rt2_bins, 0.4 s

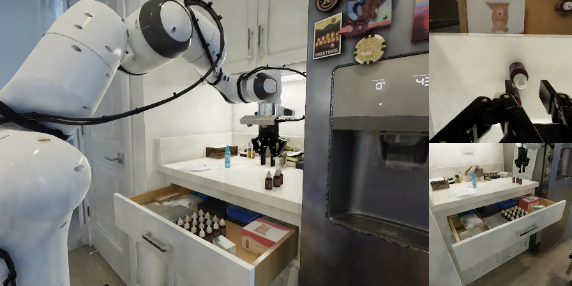R 664 -257 105, 0 -1 -100, 38 92 -1, 35. Camera -183 -369 278, 93 36 -12, 36 -93 0

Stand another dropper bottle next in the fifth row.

0 128 129 128 128 128 128 152
